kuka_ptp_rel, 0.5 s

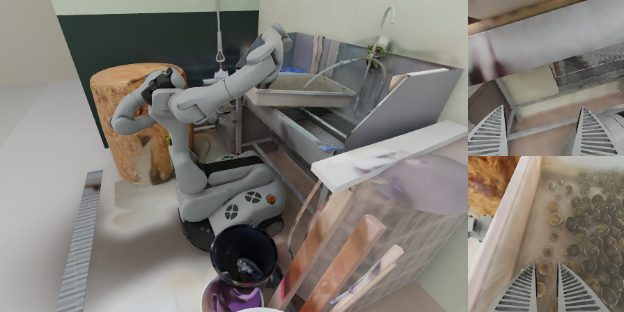R joints 38 -25 -97 -86 69 -58 62, 470 98 850, -4 48 -88, 100 0 -5, 34. L joints 154 -18 -3 -168 28 19 -27, 370 253 649, 94 -1 -34, -12 -95 -28, 119. Camera -145 -1046 1314, 31 76 -56, 93 -38 0

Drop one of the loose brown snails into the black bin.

R: PTP_REL {A1 0.76, A2 0.37, A3 -1.23, A4 0.12, A5 1.24, A6 0.70, A7 -0.72}
R: GRIP(20.9)
